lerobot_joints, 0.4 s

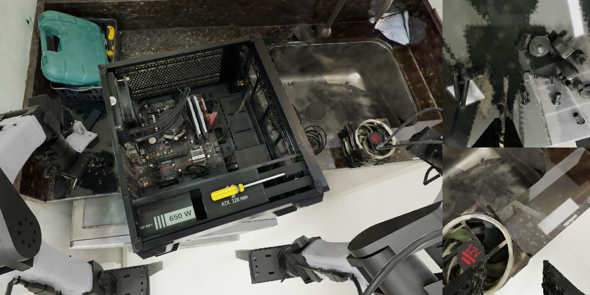R joints -62 89 68 -30 -16 -15, 234 -577 169, 53 -40 -75, -65 -76 -5, 43. L joints 11 108 68 -56 -4 35, 290 301 20, -13 5 -99, -42 -91 1, 6. Camera 60 -2 739, 34 -12 -93, -13 -99 8
{"right_j1.pos": -62.3, "right_j2.pos": 89.2, "right_j3.pos": 68.5, "right_j4.pos": -30.4, "right_j5.pos": -16.4, "right_j6.pos": -15.4, "right_grip.pos": 46, "left_j1.pos": 10.8, "left_j2.pos": 107.6, "left_j3.pos": 67.5, "left_j4.pos": -56.3, "left_j5.pos": -4.3, "left_j6.pos": 35.0, "left_grip.pos": 7}

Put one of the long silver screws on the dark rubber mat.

{"right_j1.pos": -62.3, "right_j2.pos": 89.2, "right_j3.pos": 68.5, "right_j4.pos": -30.4, "right_j5.pos": -16.4, "right_j6.pos": -15.4, "right_grip.pos": 46, "left_j1.pos": 10.7, "left_j2.pos": 107.7, "left_j3.pos": 66.9, "left_j4.pos": -55.4, "left_j5.pos": -4.5, "left_j6.pos": 35.0, "left_grip.pos": 21}
